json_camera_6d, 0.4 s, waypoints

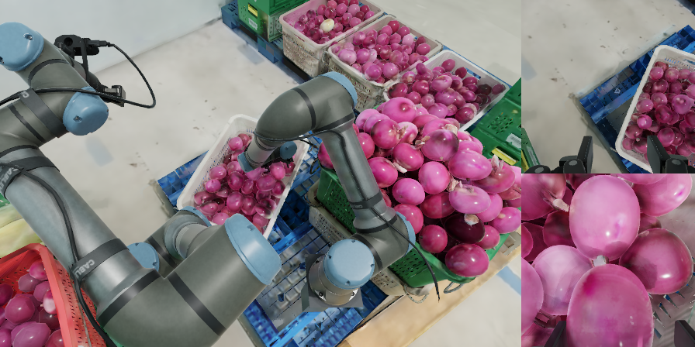R 85 -23 1430, 20 56 80, 97 -20 -10, 86. L -390 -185 787, 1 4 100, 100 -3 -1, 50. Camera 1496, -1 -50 -87
{"right": {"position": [0.085, -0.023, 1.430], "rotation": [-0.104, -0.803, 0.587, 0.974, -0.201, -0.103], "gripper": 0.086}, "left": {"position": [-0.390, -0.185, 0.787], "rotation": [-0.025, -0.999, 0.042, 1.000, -0.026, -0.008], "gripper": 0.050}}

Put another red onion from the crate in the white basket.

{"right": {"position": [0.083, -0.030, 1.415], "rotation": [-0.104, -0.802, 0.588, 0.974, -0.202, -0.103], "gripper": 0.086}, "left": {"position": [-0.390, -0.185, 0.787], "rotation": [-0.026, -0.999, 0.041, 1.000, -0.026, -0.009], "gripper": 0.050}}
